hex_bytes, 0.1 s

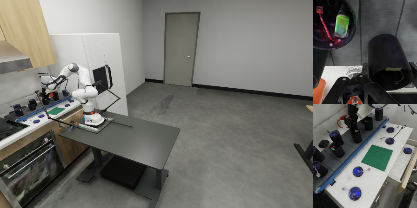R -1434 791 1763, -40 91 15, -36 -1 -93, 62. Camera 1081, 0 45 89, 100 0 0

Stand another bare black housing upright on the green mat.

800800800808802805BAA
